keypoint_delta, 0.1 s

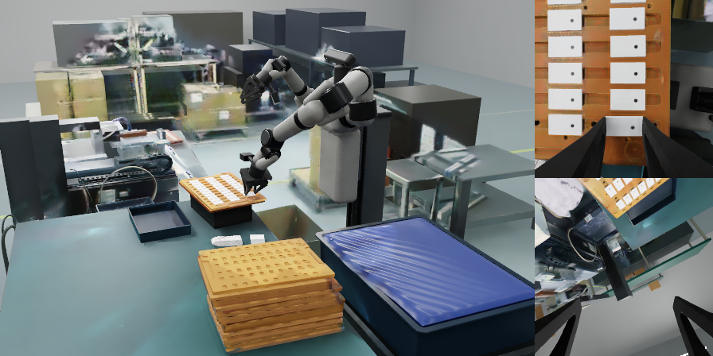R -93 442 2111, -70 65 -29, 1 -40 -92, 89. L -61 721 1834, -25 90 36, 88 6 46, 34. Camera 846, 0 34 94, 100 0 0

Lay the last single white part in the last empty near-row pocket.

L501506499495500499502500504
